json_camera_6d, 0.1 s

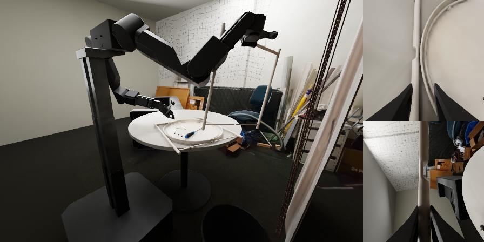R 343 -416 722, 24 -20 95, -14 96 24, 16. L -74 -30 1203, 63 59 51, 43 28 -86, 31. Camera 409, 0 -95 -31
{"right": {"position": [0.343, -0.416, 0.722], "rotation": [0.961, 0.187, -0.203, -0.136, 0.961, 0.239], "gripper": 0.016}, "left": {"position": [-0.074, -0.030, 1.203], "rotation": [0.646, -0.759, 0.082, 0.433, 0.276, -0.858], "gripper": 0.031}}

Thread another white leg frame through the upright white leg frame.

{"right": {"position": [0.343, -0.416, 0.722], "rotation": [0.961, 0.186, -0.204, -0.136, 0.961, 0.240], "gripper": 0.000}, "left": {"position": [-0.076, -0.035, 1.208], "rotation": [0.644, -0.762, 0.073, 0.433, 0.285, -0.855], "gripper": 0.032}}
